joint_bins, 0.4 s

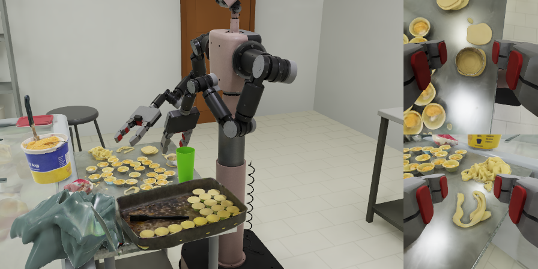R joints -111 58 -124 99 -29 2 -138, 510 -230 55, 71 57 -41, 62 -78 -3, 85. L joints -102 -101 150 -118 -16 102 10, 314 15 82, 8 -53 -85, -99 -14 0, 84. Torso joints 205. Base. Camera 815 1849 845, -31 -89 -34, -94 33 0

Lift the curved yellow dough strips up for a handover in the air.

128 128 128 128 128 128 128 204 129 122 126 127 130 134 130 204 128 128 128 128
